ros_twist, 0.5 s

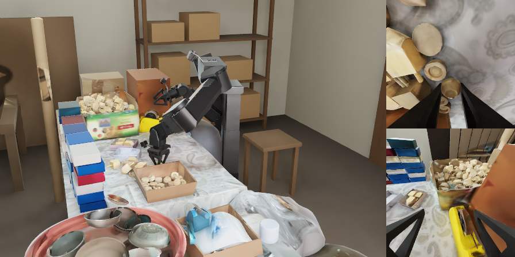R 400 -215 196, 93 0 -37, 1 -100 3, 99. L 388 275 18, -1 1 -100, -61 -79 0, 35. Base. Camera 391 1968 816, -9 -94 -34, -100 9 0

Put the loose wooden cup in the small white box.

right_twist: {linear: {x: 0.000, y: 0.000, z: 0.000}, angular: {x: 0.00, y: 0.00, z: 0.00}}
right_gripper: {position: 0.099}
left_twist: {linear: {x: 0.030, y: -0.021, z: 0.137}, angular: {x: -0.03, y: 0.01, z: -0.54}}
left_gripper: {position: 0.029}
cmd_vel: {linear: {x: 0.000, y: 0.000}, angular: {z: 0.000}}
